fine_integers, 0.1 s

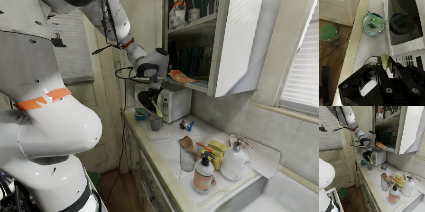R 563 254 239, 21 48 -85, 98 -14 16, 21. Camera 16 -365 511, 66 66 -37, 71 -71 0
56269,25418,23903,-20871,-18990,-7331,2083

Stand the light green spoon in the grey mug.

58128,30237,25784,-21694,-16021,-8293,0
